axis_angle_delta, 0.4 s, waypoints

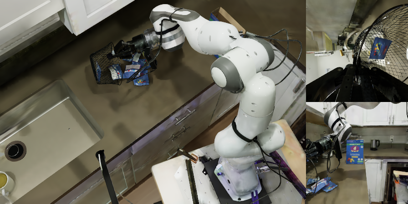R 557 362 202, 5 97 -25, 0 -25 -97, 3. Camera -312 486 1575, 40 -15 -90, -34 -94 0

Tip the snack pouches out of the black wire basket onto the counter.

position: 0.1 6.9 -1.5; rotation: 0.93 0.08 -0.36 4.1; gripper: 0.0
